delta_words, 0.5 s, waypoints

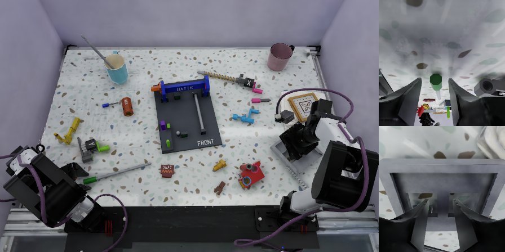R 379 927 399, -13 97 21, 81 -1 59, 42. L -355 933 292, 24 97 6, -31 1 95, 44. Camera 949, 0 88 48, 100 0 0

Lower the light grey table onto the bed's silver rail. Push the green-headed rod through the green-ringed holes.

R right 2 down 2 away 1 tipaway 0 open 1 L left 2 down 1 away 2 tipaway 1 open 1
